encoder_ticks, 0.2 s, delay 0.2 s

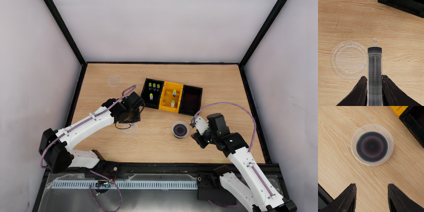R joints 27 50 43 -51 -13 -19, 186 -169 159, 37 43 -83, 76 -65 1, 36. L joints -37 76 62 -57 -11 -48, 243 153 154, 36 -4 -93, 18 -98 11, 15. Camera -133 -22 968, 49 5 -87, 11 -99 0
2359,2615,2539,1467,1905,1828,36,1624,2917,2749,1397,1925,1502,15

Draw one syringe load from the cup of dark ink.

2359,2615,2539,1467,1905,1828,36,1575,3076,2917,1296,2044,1343,0
